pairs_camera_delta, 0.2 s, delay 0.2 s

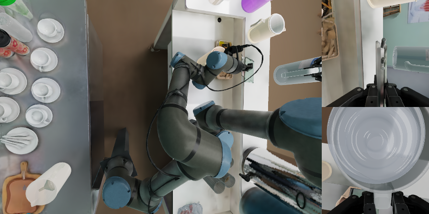R 723 -175 692, -20 -6 98, 18 98 10, 27. L 476 -210 793, 80 -4 60, 60 4 -80, 9. Camera 972, 23 5 -97

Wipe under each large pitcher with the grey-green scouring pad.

R: position x=+95 y=+16 z=+16 rotation rx=+0.1 ry=+0.0 rz=+0.0 grip=-27 | L: position x=+16 y=-11 z=+44 rotation rx=-0.1 ry=-0.1 rz=-0.1 grip=-9
